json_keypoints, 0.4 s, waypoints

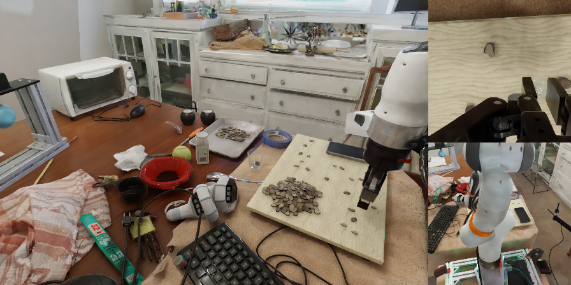R 315 -19 83, 1 -1 -100, 8 100 -1, 17. Camera 382 535 501, 46 -73 -51, -85 -53 0
{"arm": {"points": [314.0, -17.4, 202.8, 313.8, -37.2, 82.9, 316.7, -0.1, 82.6]}}

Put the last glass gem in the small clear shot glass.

{"arm": {"points": [463.0, -90.2, 223.8, 462.6, -100.4, 103.9, 463.6, -80.4, 103.8]}}
